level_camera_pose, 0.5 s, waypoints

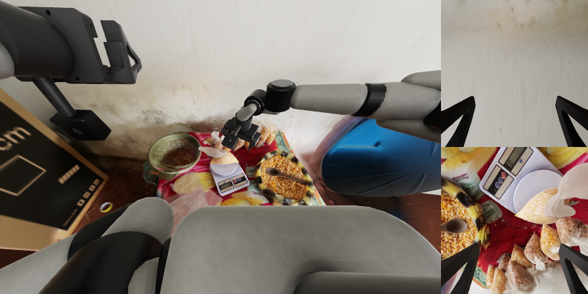R 79 347 359, 0 100 6, -86 -3 51, 89. L -192 53 255, -2 33 95, -100 -1 -2, 89. Base. Camera 574, 1 72 70, 100 -1 0
R520587340500600506414497551089 L452513314498533595400499498089 B500500500

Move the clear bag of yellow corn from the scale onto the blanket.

R515595346497600503452496588089
